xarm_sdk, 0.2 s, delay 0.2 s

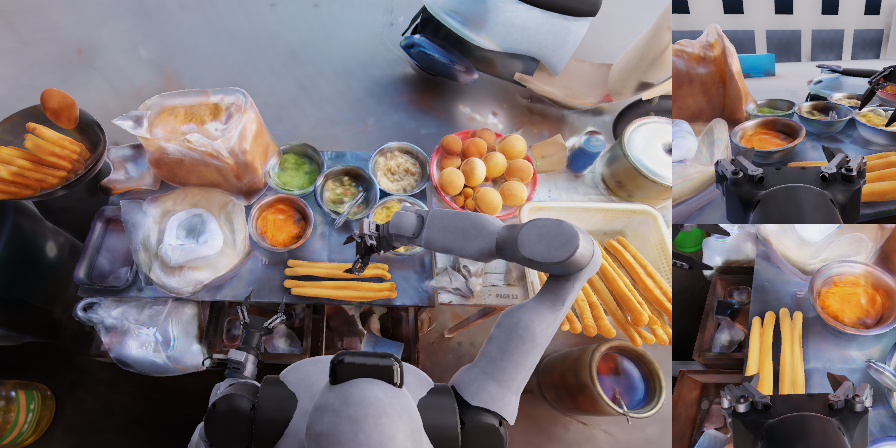R 433 24 157, 3 54 -84, 100 0 4, 89. L 309 238 178, 96 -16 -24, -17 -99 0, 90. Camera 13 34 1264, 43 1 -90, 3 -100 0
right.set_servo_cartesian([433.3, 23.9, 157.1, 177.4, -32.5, 91.7])
right.set_gripper_position(846)
left.set_servo_cartesian([309.1, 237.8, 178.5, 179.4, -76.0, -9.0])
left.set_gripper_position(850)

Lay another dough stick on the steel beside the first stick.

right.set_servo_cartesian([434.0, 23.9, 168.9, 176.7, -32.7, 92.1])
right.set_gripper_position(847)
left.set_servo_cartesian([309.1, 237.7, 178.3, 179.8, -76.0, -9.4])
